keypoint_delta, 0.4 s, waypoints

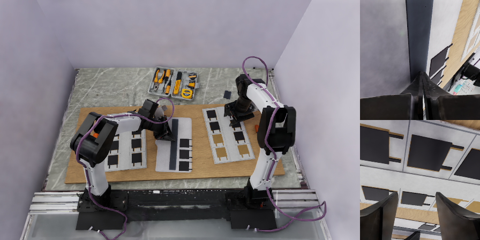R 257 902 532, 0 100 3, 36 2 -93, 53. L -14 932 444, 71 70 9, 70 -71 5, 0. Camera 964, 2 86 50, 100 -2 0

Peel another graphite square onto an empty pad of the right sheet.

R350489432466499489529502522 L499505499495506499494505498
